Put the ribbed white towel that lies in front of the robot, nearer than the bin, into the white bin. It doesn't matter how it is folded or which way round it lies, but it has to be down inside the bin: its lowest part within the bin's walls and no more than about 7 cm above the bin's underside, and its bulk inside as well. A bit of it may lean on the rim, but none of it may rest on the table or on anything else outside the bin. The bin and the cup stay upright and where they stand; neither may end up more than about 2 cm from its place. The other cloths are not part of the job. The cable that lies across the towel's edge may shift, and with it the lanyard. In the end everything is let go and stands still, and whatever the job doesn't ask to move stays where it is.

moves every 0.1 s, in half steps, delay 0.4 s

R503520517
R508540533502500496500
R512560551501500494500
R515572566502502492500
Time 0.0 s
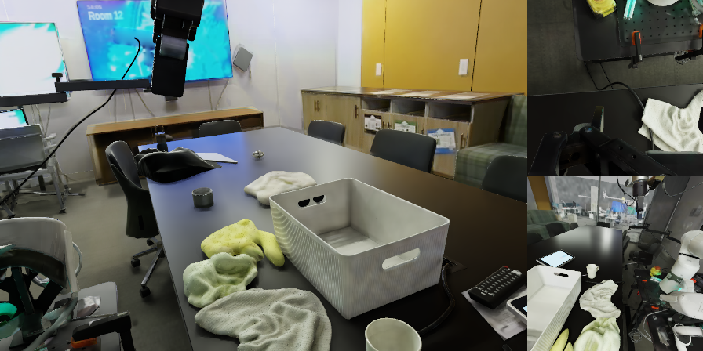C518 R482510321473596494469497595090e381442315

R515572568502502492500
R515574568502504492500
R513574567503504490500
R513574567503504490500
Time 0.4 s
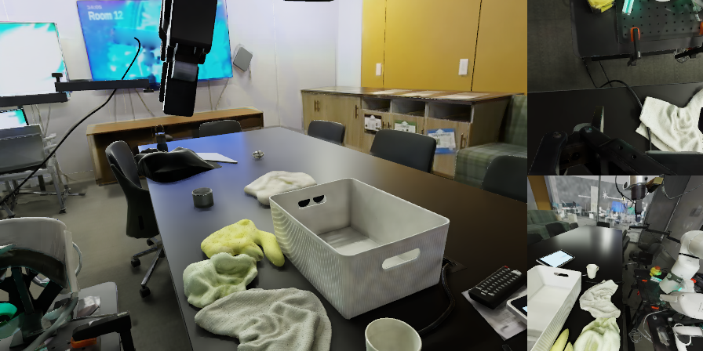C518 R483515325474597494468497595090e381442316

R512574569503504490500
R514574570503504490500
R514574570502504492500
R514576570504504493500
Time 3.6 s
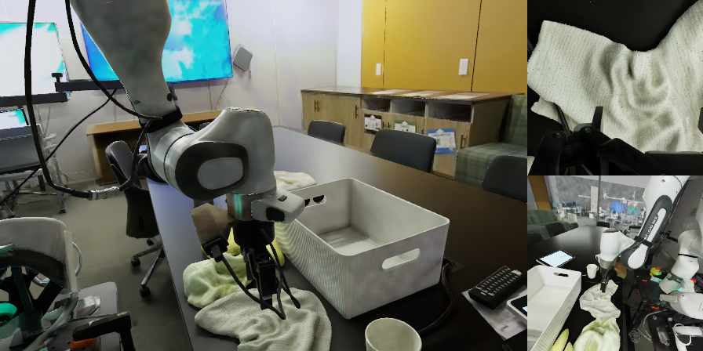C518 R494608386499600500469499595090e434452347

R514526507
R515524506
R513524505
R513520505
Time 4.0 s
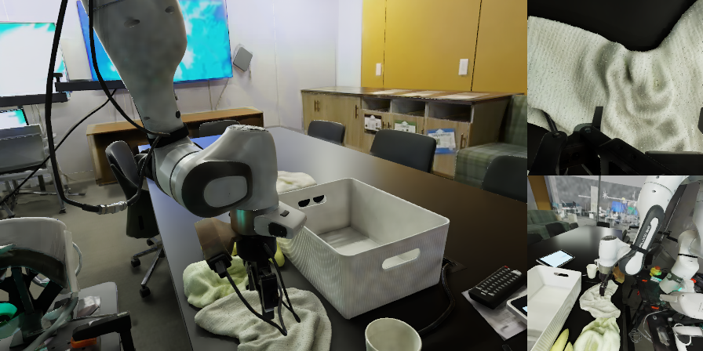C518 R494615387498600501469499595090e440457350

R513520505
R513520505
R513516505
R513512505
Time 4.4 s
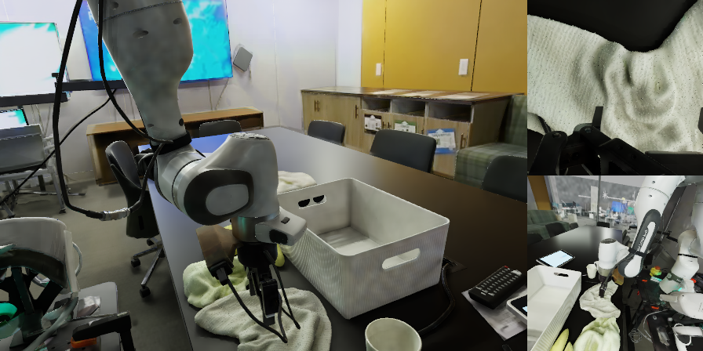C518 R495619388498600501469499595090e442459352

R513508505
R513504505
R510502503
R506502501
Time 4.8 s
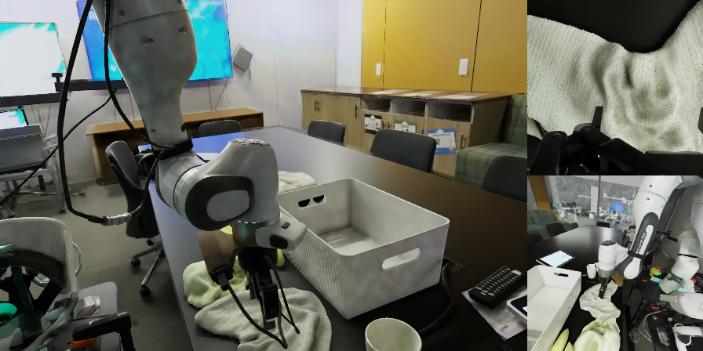C518 R495621388498600501469499595090e444461353

hold
hold
hold
hold
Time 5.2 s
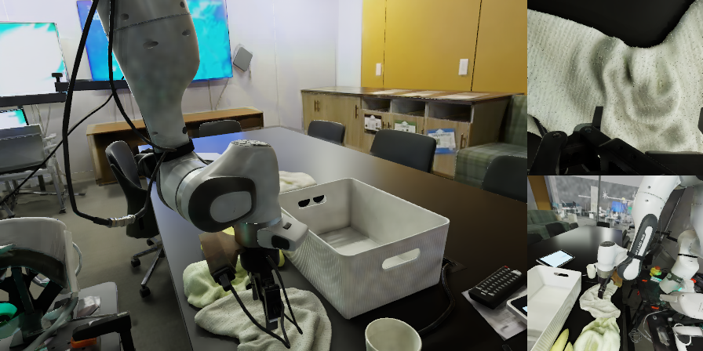C518 R496622388500600500469500595090e444462354

hold
R500504500
R502510501
R501514503
R503518504
R503520504
R504518502
R504518502
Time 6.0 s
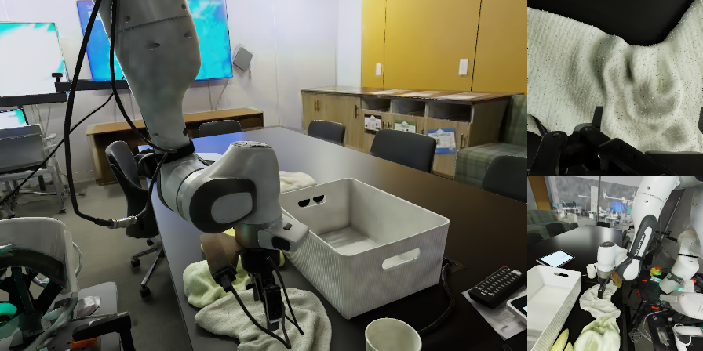C518 R496622388500600500469500595090e445462354

R504518502
R504518502
R502518501
R502520501
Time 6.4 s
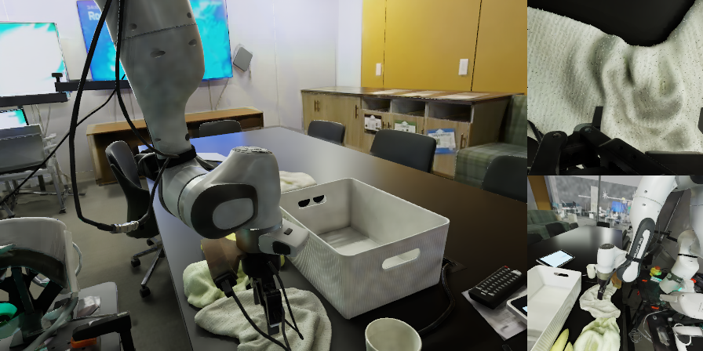C518 R496624389500600500469500595090e446464355

R502518501
R502518501
R502520501
R502518501
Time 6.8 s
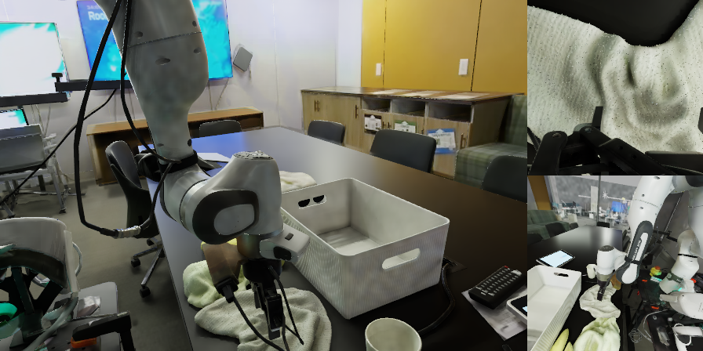C518 R497627389500600500469500595090e448466356

R502518501
R502520501
R502518501
R502518501
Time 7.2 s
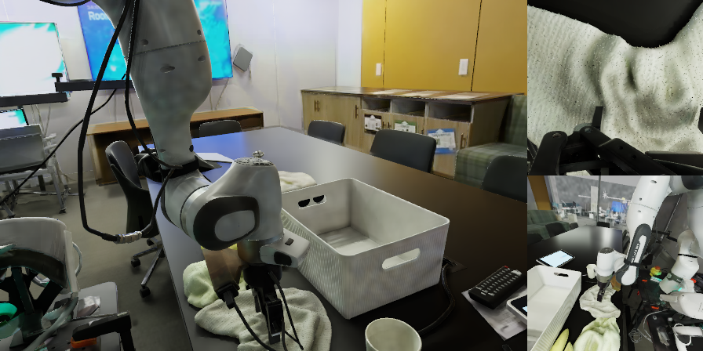C518 R497629389500600500469500595090e449467357

R501522503
R501524503
R500530500
R500536500
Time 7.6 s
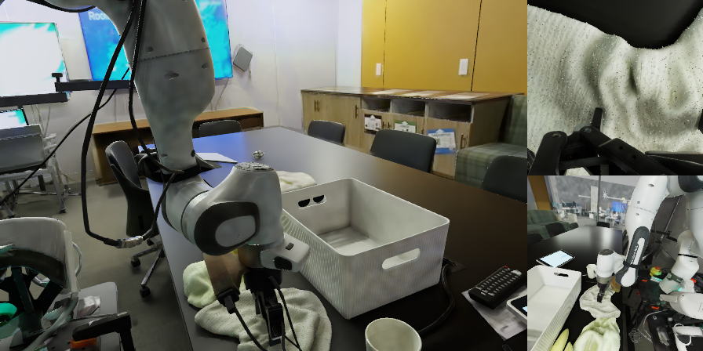C518 R497632389500600500469500595090e450469358

R500538500
R500500500
hold
R498498499
hold
R493498492500500500460
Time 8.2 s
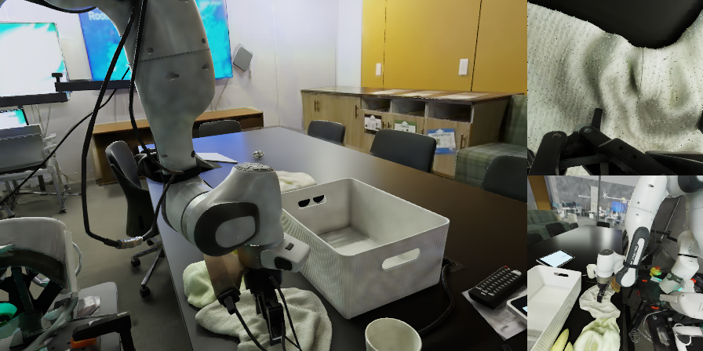C518 R497632389500600501469500595090e450469358

R488496485500500500460
R485498481499500502460
R481506475498500504460
R479512471497502505460
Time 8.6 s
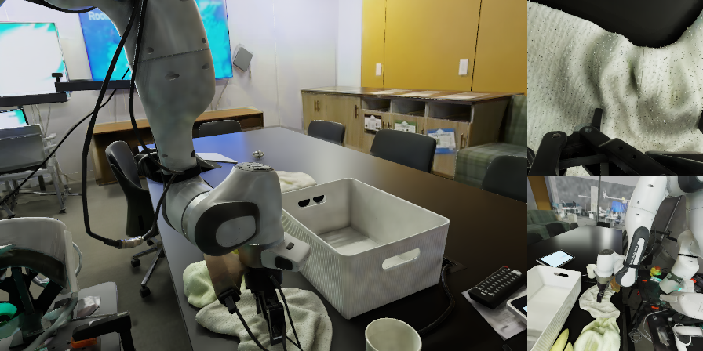C518 R497632389501600501469499595088e450469358

R475518469497502505460
R476520472497500505460
R484510483498500504467
R491502491499500502477
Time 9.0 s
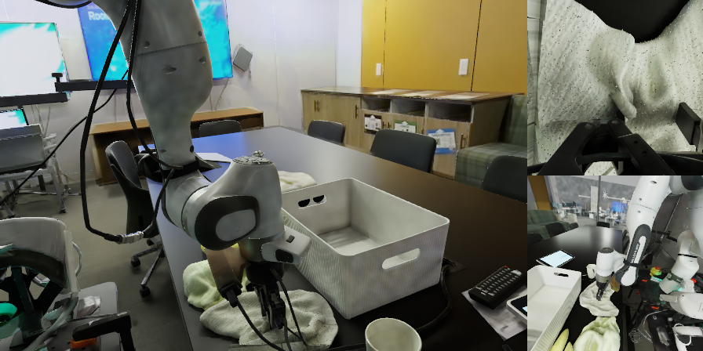C518 R499629391503600502469499595055e449468357

R489502490499500502485
R489502490499500502485
R489502490499500502485
R491502491
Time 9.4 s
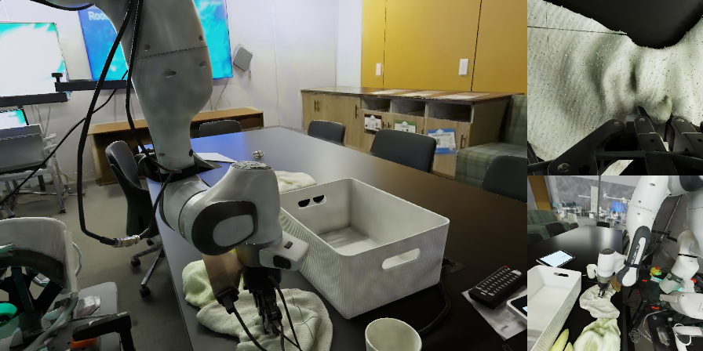C518 R497631388501600501469500595015e450469357

R490502493
R492502494
R492502494
R492488494
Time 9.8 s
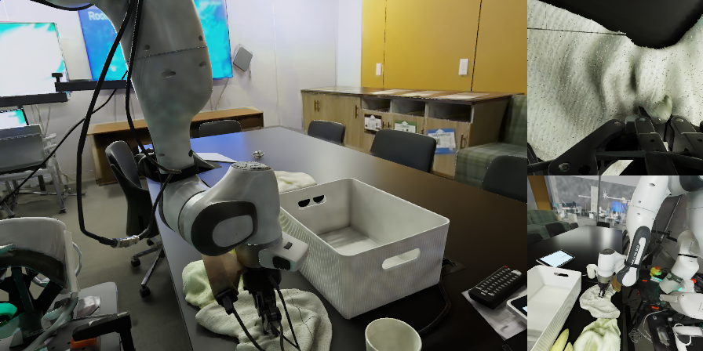C518 R497631388501600501469500595015e450469357

R492474494
R490438493
R488404492
R488360494
R488326494
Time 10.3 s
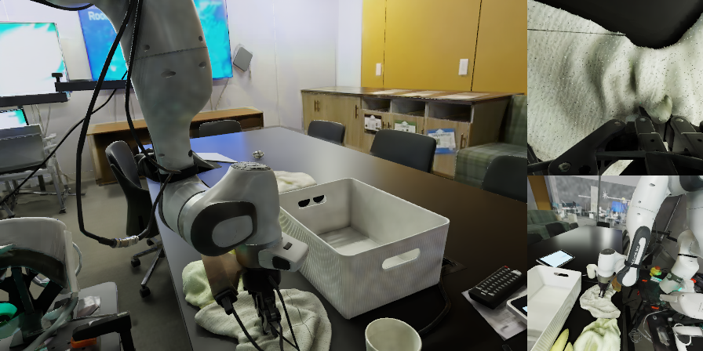C518 R497631388501600501469500595015e450469357

R488356494
R485348494
R480346494
R483334498
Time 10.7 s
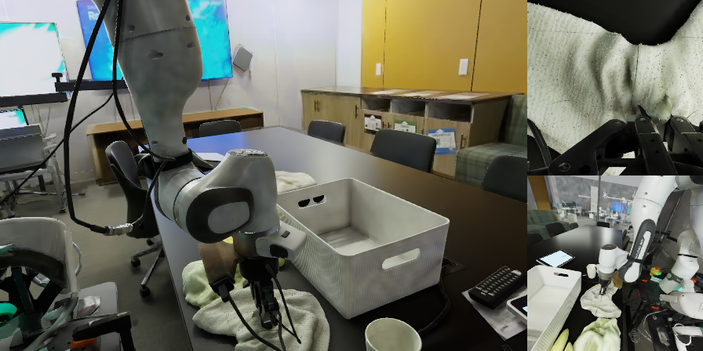C518 R496622387501600500470500595014e444462354

R485322499
R482336500
R479356501
R479402501504498505490
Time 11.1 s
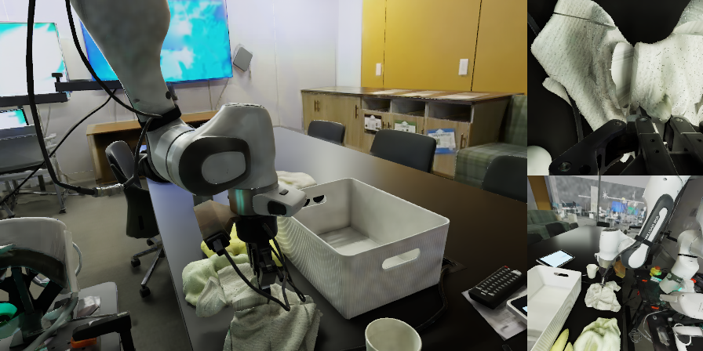C518 R496603387502600499470501595014e432451346

R481440502504496505490
R483466503504496505490
R486478506503496504490
R487478507503496504490
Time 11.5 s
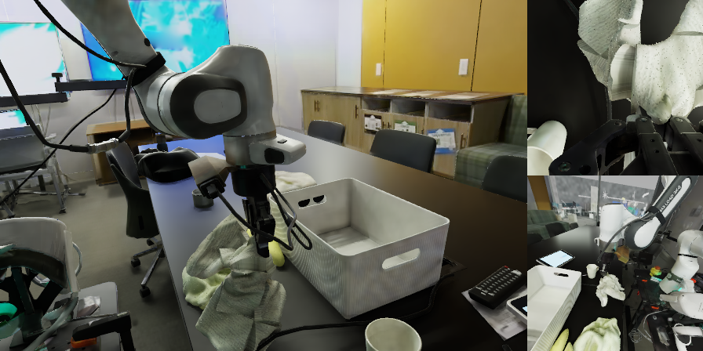C518 R497583386502600499471502596014e419444338

R489476508503496504490
R492478507
R497480505
R501486503
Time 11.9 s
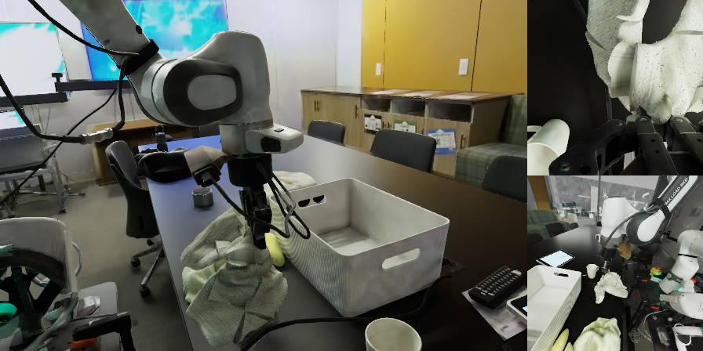C518 R496580386502600499471501596014e415443336

R502494501
hold
R502504501
R502504501
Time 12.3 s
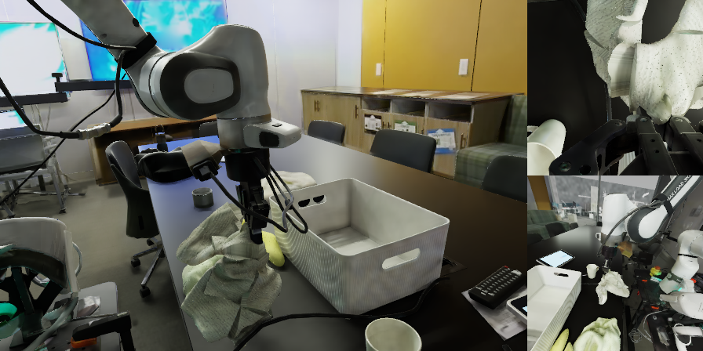C518 R494577387500600500469500595014e413442335

R502504501
R502504501
R502504501
R502504501
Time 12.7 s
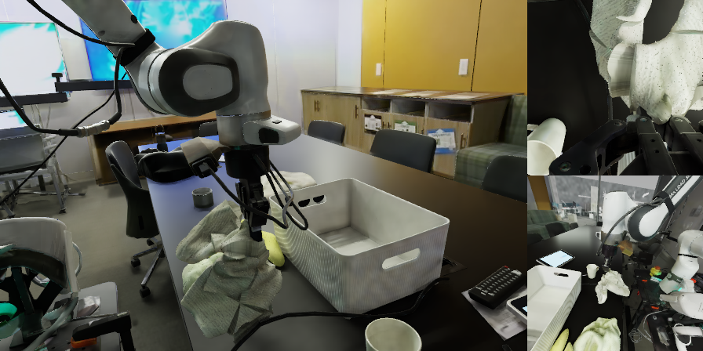C518 R494577386501600500469500595014e413442334

R502504501
R502504501
R502504501
R504502502
R504500502
R504500502
R504500502
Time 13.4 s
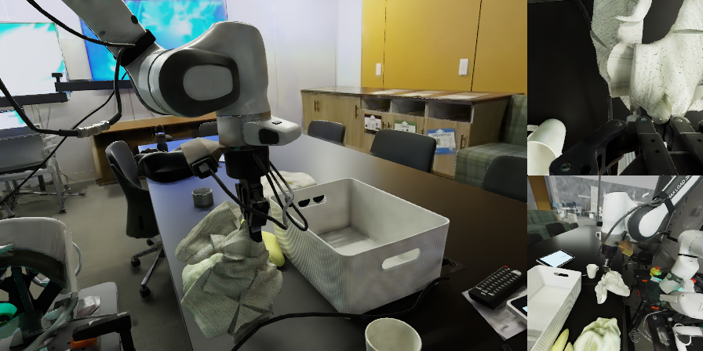C518 R494577386500600500469500595013e413442335

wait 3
R503476504501500498490
R506450505504500497490
R510412512505500496490
R511378514505498494490
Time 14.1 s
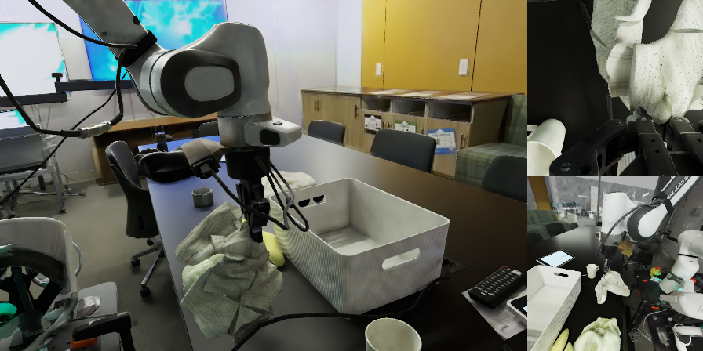C518 R494577387500600500469500595013e413442335

R519358525505498494490
R523350534505496494490
R537364555505496494490
R551382571505496494490
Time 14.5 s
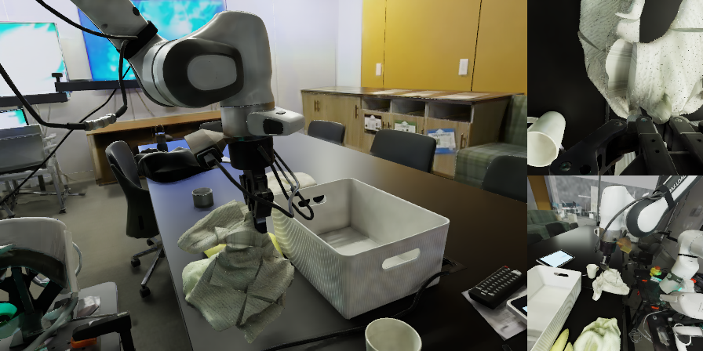C518 R497571388502600502470499595013e411442334

R557420577505496496490
R561452578
R563476579503498499490
R548494560
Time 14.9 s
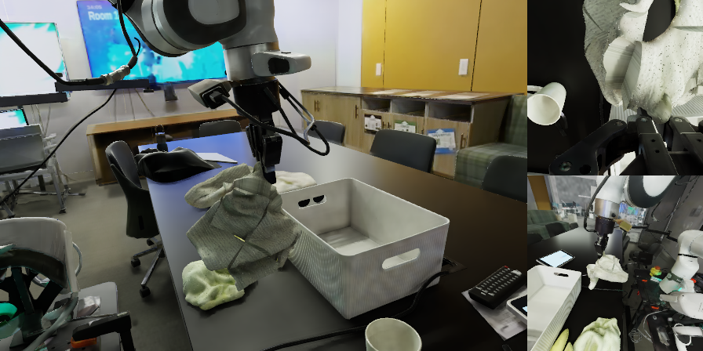C518 R502552393506600504469498595013e405440330

R549502563
R551502567500502500490
R560500576
R547500562500502500490
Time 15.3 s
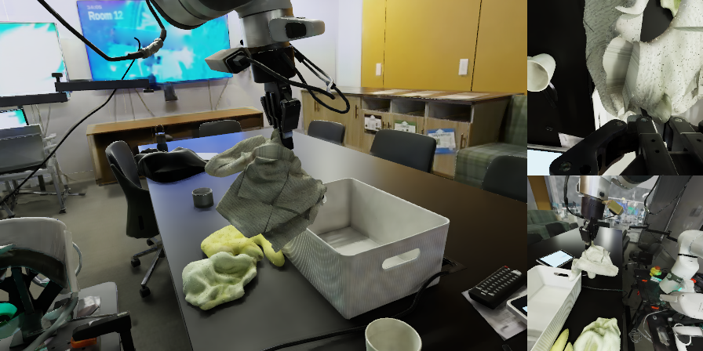C518 R512539404510599508466496594013e409441334

R551502562501502498490
R557504565
R563502575500502496490
R550504561
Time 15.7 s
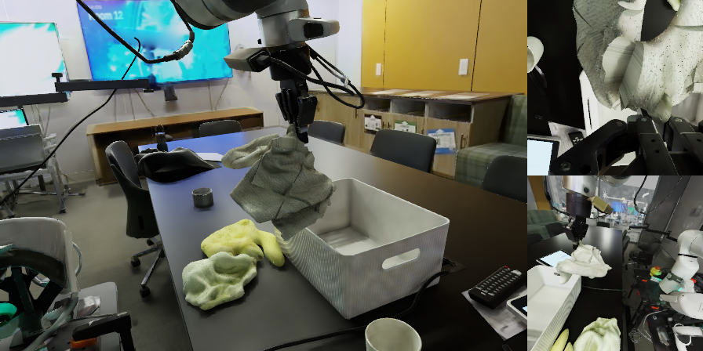C518 R519539413511599510465495594013e417444339

R553506563
R558504566497504496490
R568502573498504495490
R555502560
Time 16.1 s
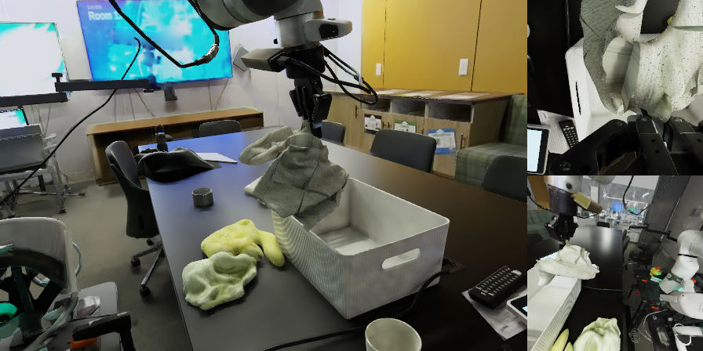C518 R527539421512599512465493593013e425447344

R557508560
R561512565497502496490
R568512573498502495490
R557512560496502494490
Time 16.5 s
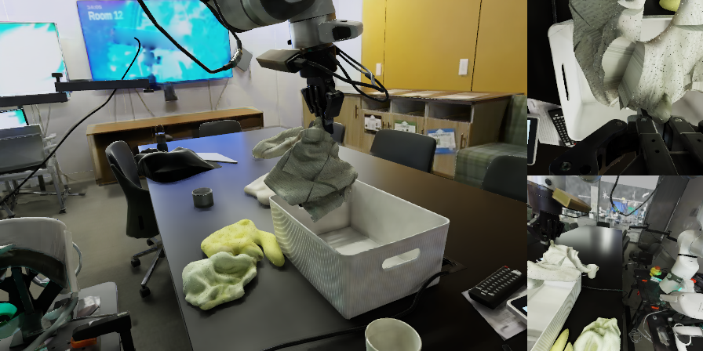C518 R535539430513598514464492593013e432452349

R555528560496502494490
R553544559496502494490
R558556563497502492490
R546544551496504494490
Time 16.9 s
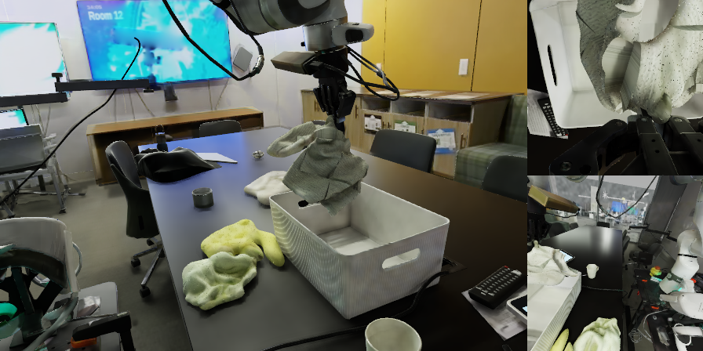C518 R542540438514598516464491593013e439458354

R539558542497504492490
R532568534500502491490
R530582533501502489490
R524564528501502489490
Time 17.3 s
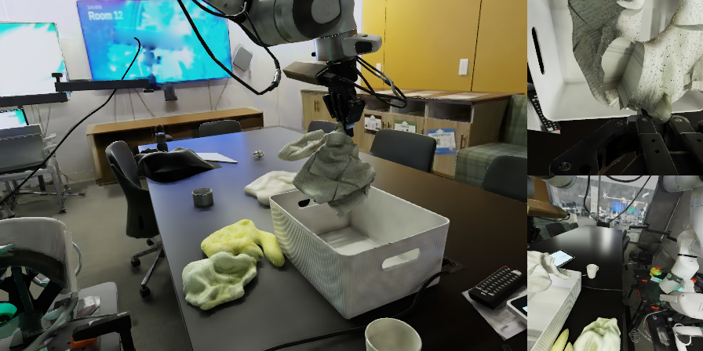C518 R549545445515597516463490592013e445466359

R518570523499502488490
R513574518498502490490
R511586514498502490490
R508570511498502490490
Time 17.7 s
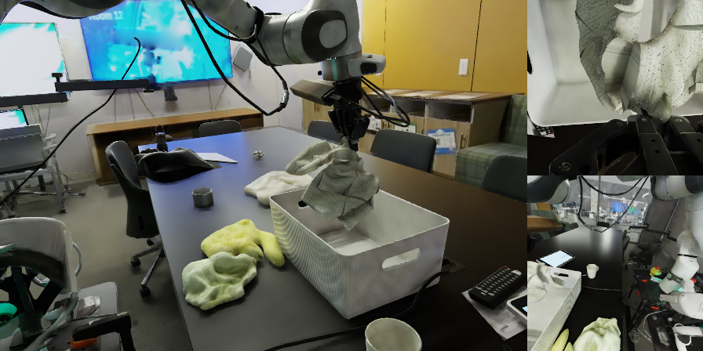C518 R552554449515597517463490592013e449471363

R505576507498502490490
R504580506497502492490
R502590505497502492490
R503572504497502492490
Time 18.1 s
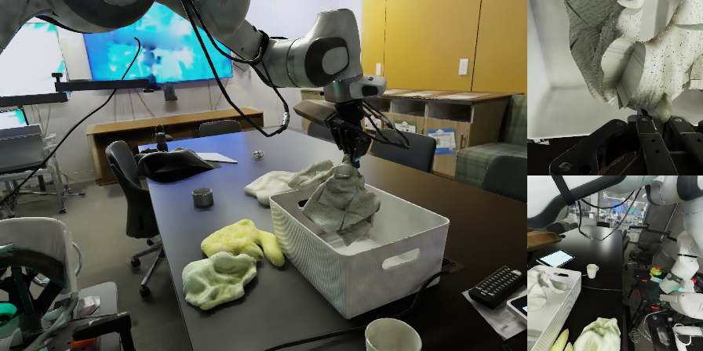C518 R554567451516597518463489592013e452477365

R503576504497502492490
R503578504497502492490
R503588504497502492490
R503598504497502489490
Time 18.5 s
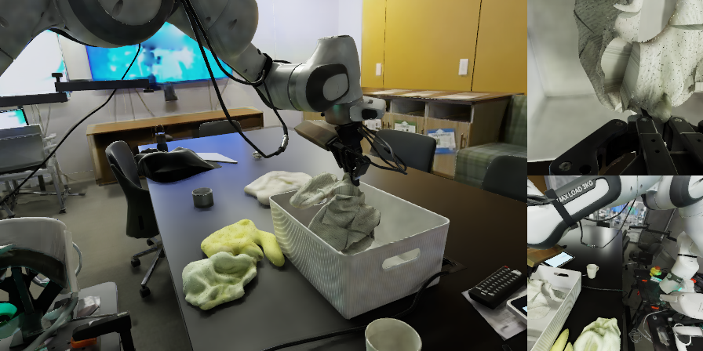C518 R554579451516597518463489592013e454481366

R504600506497502489490
R504584506497502489490
R503572508497502492490
R506558510497502492490
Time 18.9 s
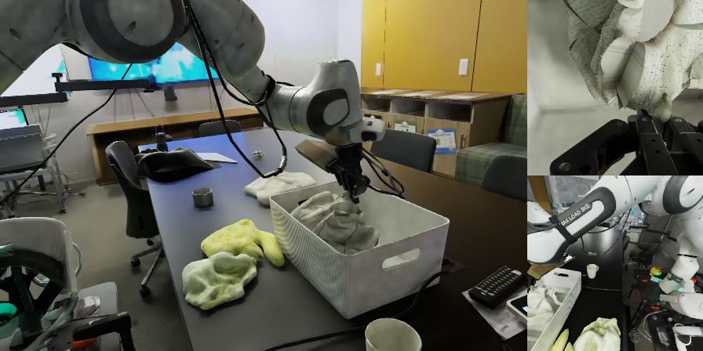C518 R554590451516597518463489592013e456486368

R509550509497502492490
R510540512498502490490
R510536512498500490490
R510530512498500490490
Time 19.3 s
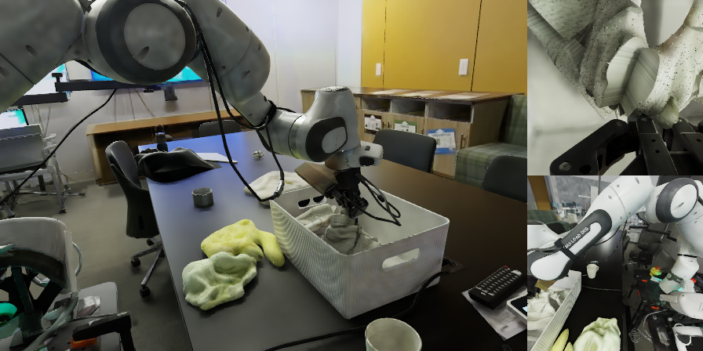C518 R553603450516597518463489592012e458492370

R510526512498500490490
R510524512498500490490
R510520512498500490490
R510520512496500491490
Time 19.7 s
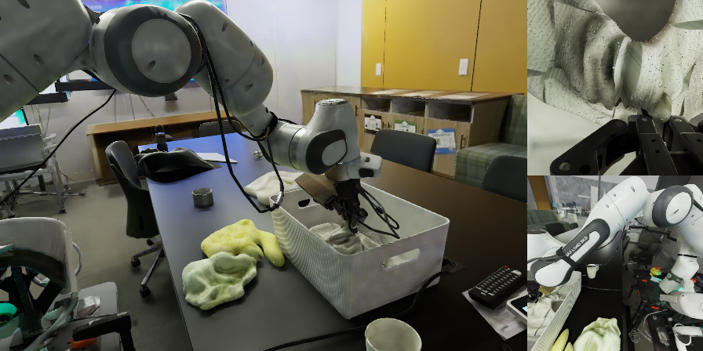C518 R553609450516597518464489593012e459496370

R510522512496500491490
R510520512496500491490
R508516511496500491490
R509510509496500491490
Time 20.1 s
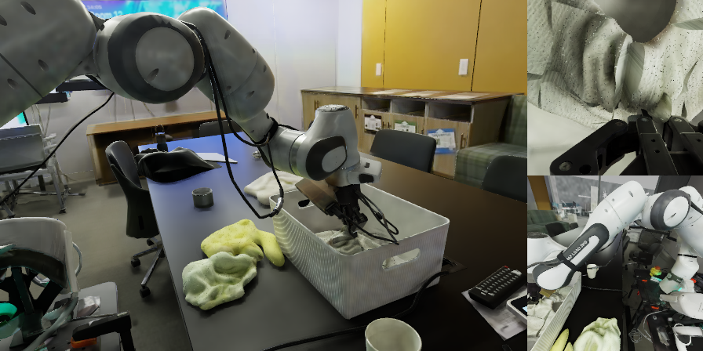C518 R553612450516597518464489593012e460498371

R507506508497500492490
R507506508497500492490
R507506508497500492490
R505506507497500492490
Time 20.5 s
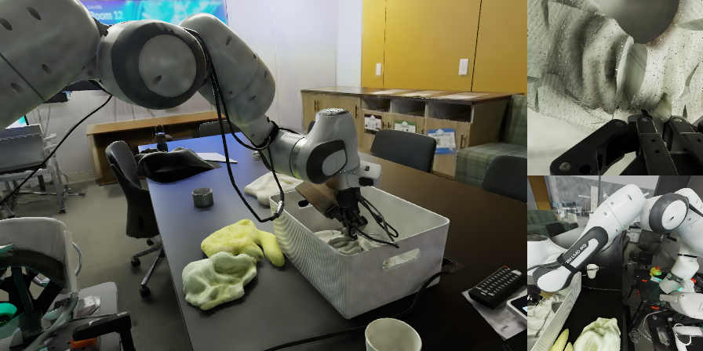C518 R553614451516597518464489593012e460500371

R504504506498502495490
R503502504
hold
R503498499
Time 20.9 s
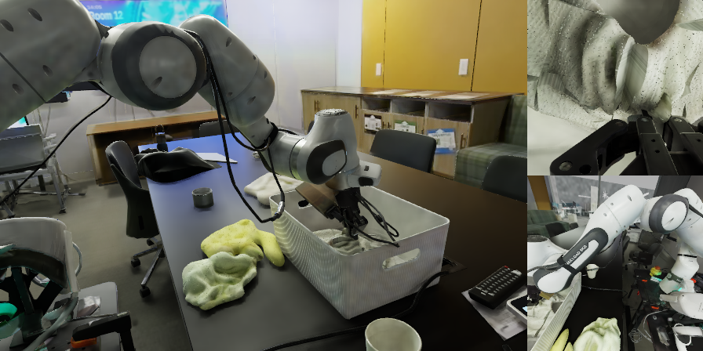C518 R554614451518597517463490593012e460500372

hold
hold
hold
R500500500500500500536
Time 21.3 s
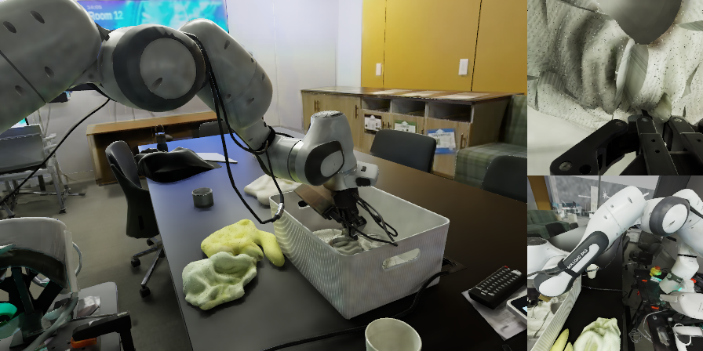C518 R554615452520597516464492593012e459501373

R500500500500500500536
R500500500500500500535
R498500499500500500525
R498500499500500500515
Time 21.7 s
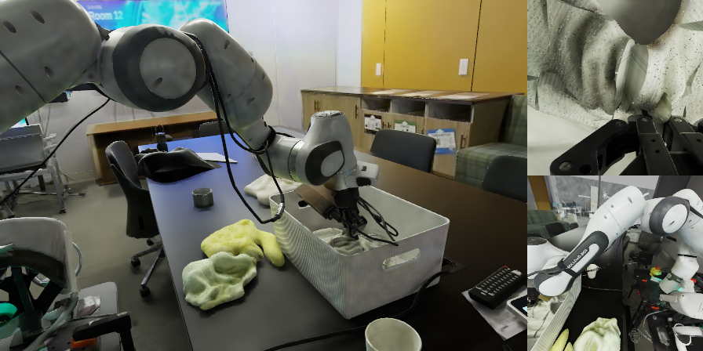C518 R554615452520597516464492593013e459501373

R498500499500500500505
hold
hold
hold
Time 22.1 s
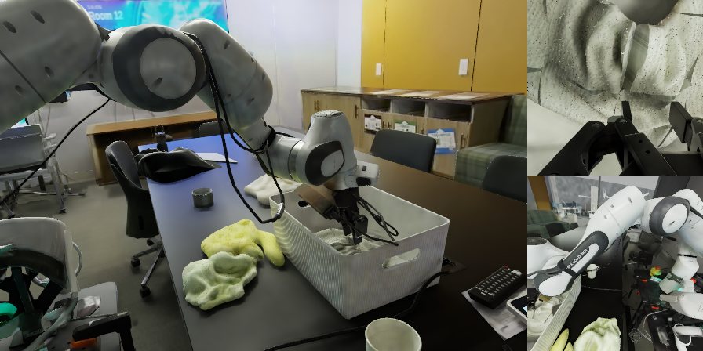C518 R554615452520596516464492593046e459501373

hold
hold
hold
hold
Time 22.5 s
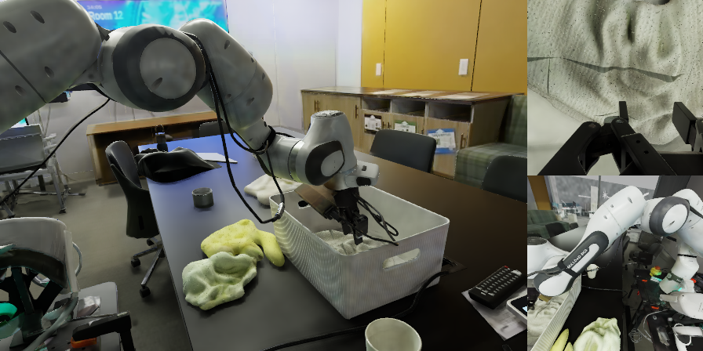C518 R554615452521596516464492593049e459501373

R497482496500500500517
R496466495500500500517
R490434493500500500523
R486406488499500502513
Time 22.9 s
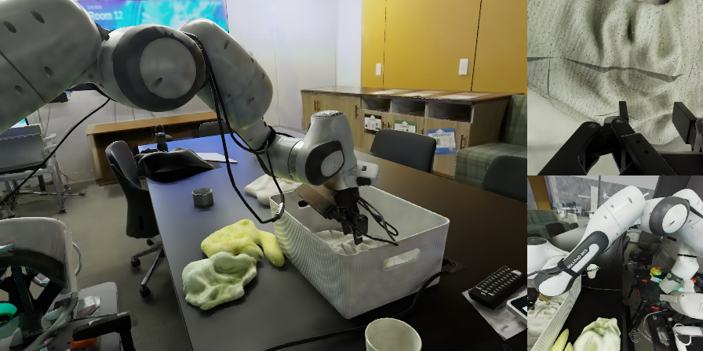C518 R554615452521596516464492593049e459501373

R476382481498500504521
R468368475497500505515
R460362468495500506514
R456362464494500508507
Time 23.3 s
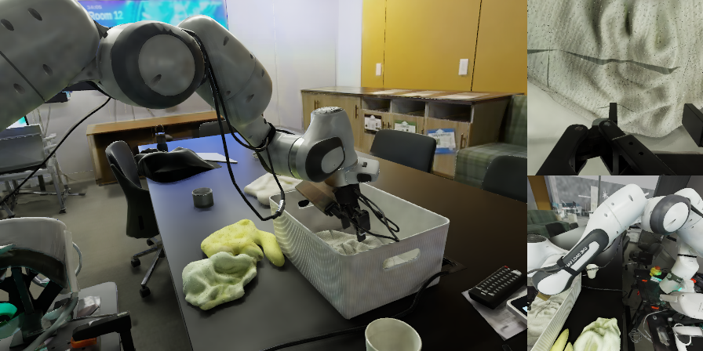C518 R556611453522596518464491593069e459499373

R452368462495500509500
R451374464495500509500
R455392466495500509500
R456408468495500509500
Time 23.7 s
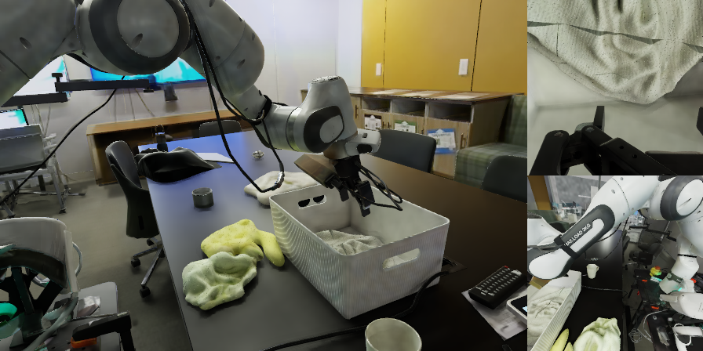C518 R556595453524595519464491593088e456489371

R460434473497498510500
R463452476497498510500
R465474480497498510500
R468486484497498510500
